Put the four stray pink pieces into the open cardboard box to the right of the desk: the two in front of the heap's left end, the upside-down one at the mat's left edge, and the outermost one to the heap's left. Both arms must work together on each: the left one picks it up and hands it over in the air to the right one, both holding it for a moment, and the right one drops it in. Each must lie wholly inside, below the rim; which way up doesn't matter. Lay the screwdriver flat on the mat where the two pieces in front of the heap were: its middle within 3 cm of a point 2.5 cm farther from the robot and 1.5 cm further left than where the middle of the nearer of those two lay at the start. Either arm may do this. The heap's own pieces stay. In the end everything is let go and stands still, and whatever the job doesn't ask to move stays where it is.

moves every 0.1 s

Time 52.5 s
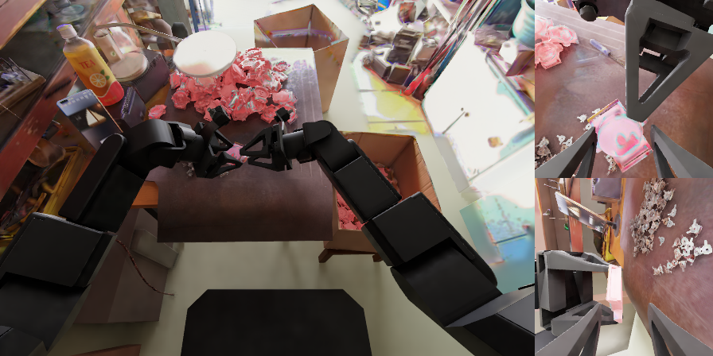C560 R486612330405532498532594512044e575596266 L482612331570565529539498408051e410590253

R493495504 L507496499
R493495503 L507496499
R494496502 L506496499
R497498501 L504497499
L502498499
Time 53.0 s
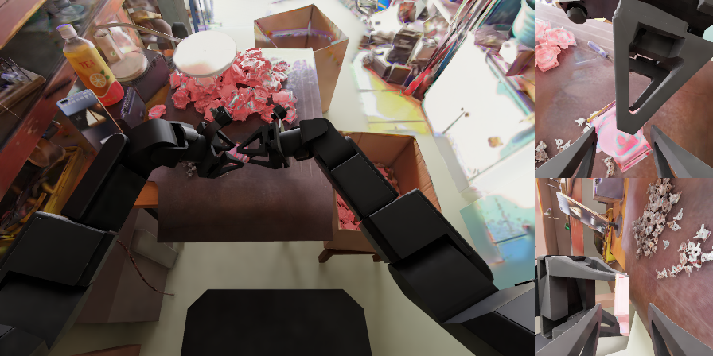C560 R485611331405532498532594513044e574596267 L484612331571565528538498408051e410590254

L502498499
L502497499
L501498500
hold
hold
hold
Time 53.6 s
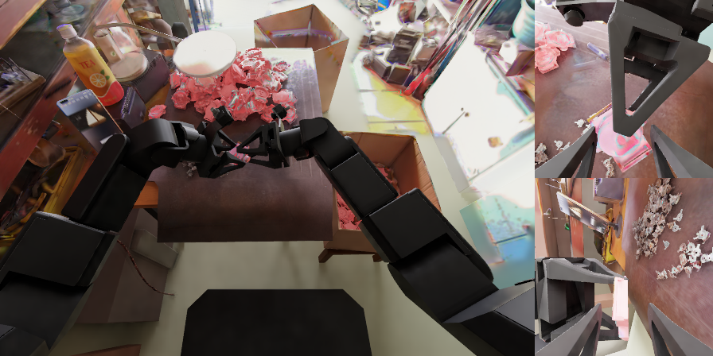C560 R485611331405533498532594513044e574596267 L484611331571565528538499408051e410590254

R500500500500500500460
R500500500500500500460
R500499500500500500470
R501500500500500500490
R501500500500500500490
R501500500500500500490
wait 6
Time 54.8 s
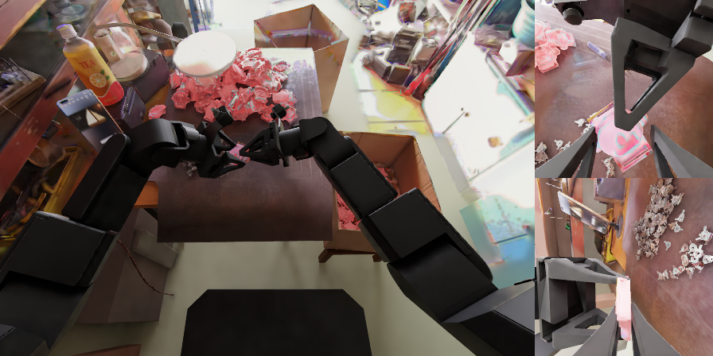C560 R484610331405532498532594514011e574596267 L484611331570565528538499408051e410590254

L499499500500500500526
L500499500500500500526
L500500500500500500522
hold
hold
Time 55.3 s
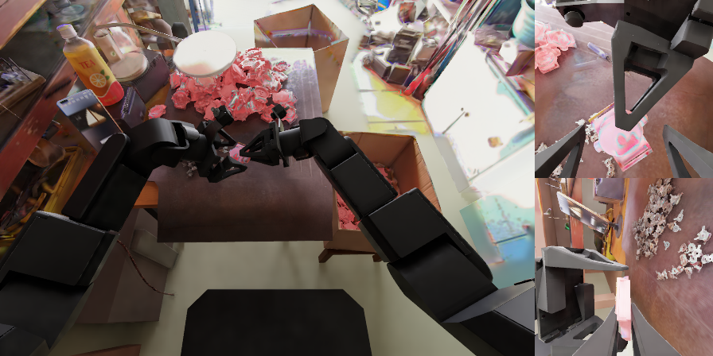C560 R484611331405532498532594513011e574596267 L484611331570565528538499408076e410590253

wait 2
L493494497
L486488494
R509496500 L467490502499488501500
R519493500 L446496512497476503500
R544495501502503493490 L441507514495470504500
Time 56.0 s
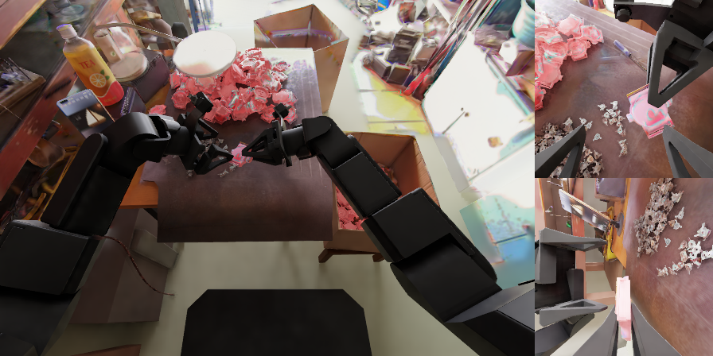C560 R488609331406534497533593513011e577595267 L472607335563566541557496418076e408590249

R566498504503505487490 L445513515494468504500
R579503503505506481490 L450511521494468502500
R578509501505507478490 L454510525495468502500
R574511497505506478490 L461511531495468501500
R574512498505506477490 L461513534494468501500
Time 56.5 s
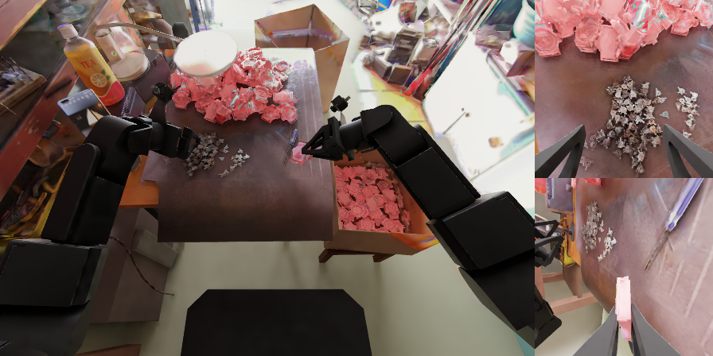C560 R525613334424564512565575514011e600588262 L448613348527574562593495464076e413594246

R573519499504507476490 L461514543493468501500
R572524500504507476490 L463509551494467500500
R567534500503506477490 L466511554494468500500
R564541500502506477490 L469516553493469500500
R562551502501507477490 L473517544493474500500
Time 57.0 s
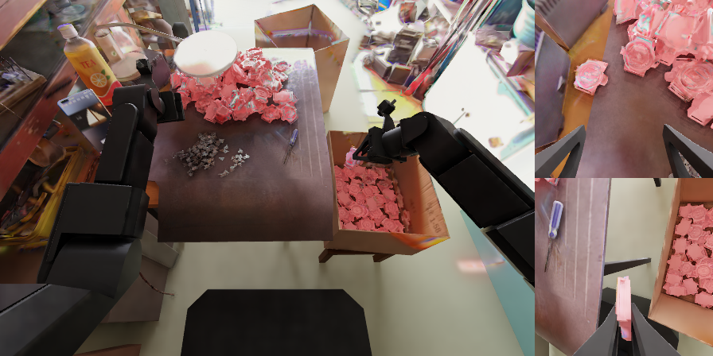C560 R559626339458587528591541510011e614579257 L430617374490579560598497520076e427592266

R560557501501507478490 L478516536493479500500
R553566499499507481490 L483516521494485500500
R548571498498506484490 L489514511495490499500
R535577497497505489490 L494510502497495500500
R520579497496503494490e470518512 L497507499
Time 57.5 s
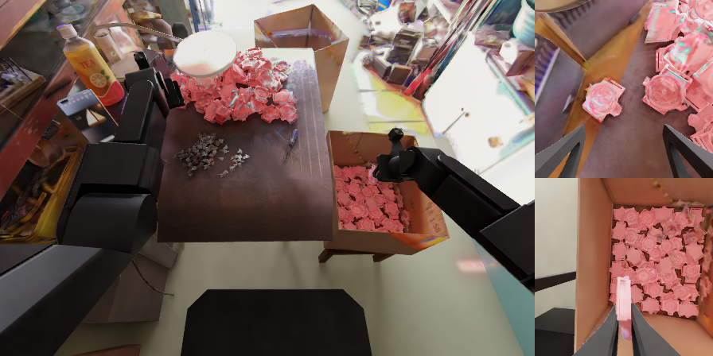C560 R581656342486593534599514503011e612580258 L425621383479582553592499538076e432585280

R509570496496502498490e467517516 L498503499
R507557499497503500490 L498502499
R511534503498503499490 L498501499
R511522502497503498490 L498501499
R504511499 L498501500
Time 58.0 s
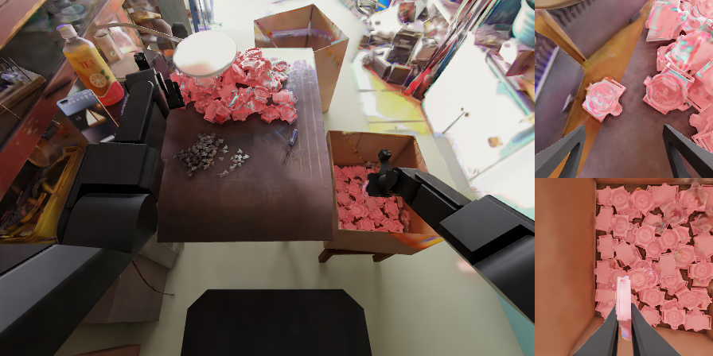C560 R584676342487594532599513500011e602585265 L424621382478582553592499538076e432585280

R499505499
R497501500
R498500500
R497500501
R497500501
R497500501
R498499502
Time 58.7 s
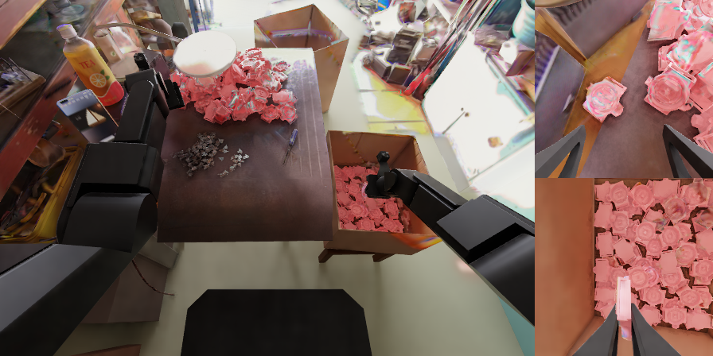C560 R583677341487594531599513500011e601585266 L424621382478582553592499539076e432585280

R500499501
R500499501
hold
hold
R500499500500500500535 L497502505500500500460
R500499500500500500535 L493505510500500500460
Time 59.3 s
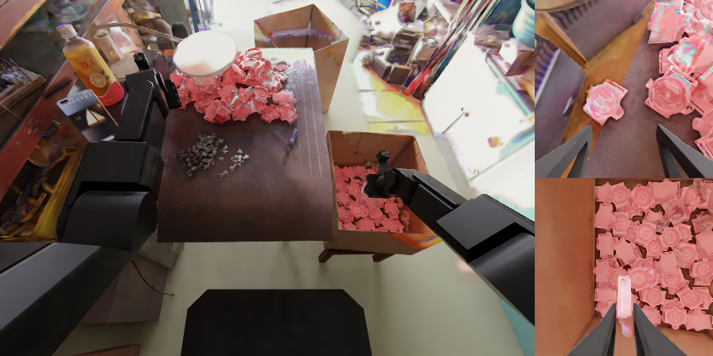C560 R583677341487594531599513500026e602585266 L423622384478582553592500539053e432584281

R499489499500500500529 L489510517499500499472
R499479498500500500509 L485516520498500499492
R496463498 L486522512497499499500
R503458491 L489526502497498499500
R502464492 L493524495497499500500
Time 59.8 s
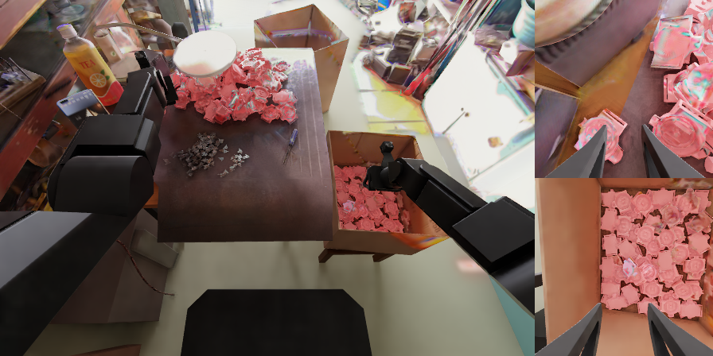C560 R582664341489595530599512500044e607583261 L420628392478581554592499538034e432575290

R498473497502499502500 L495519493496499499500
R497487497 L497507497
R501497494 L497505497
R507502492 L497504496
R507503492 L497504496
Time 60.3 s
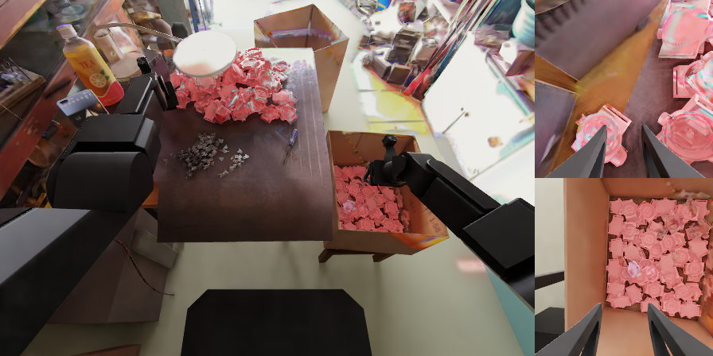C560 R581659341487594532599514502044e609583259 L419630392478582553592500539034e432574291

R506501494 L497504497
R501499498 L497504497
L497504496
L498504497
L499502499
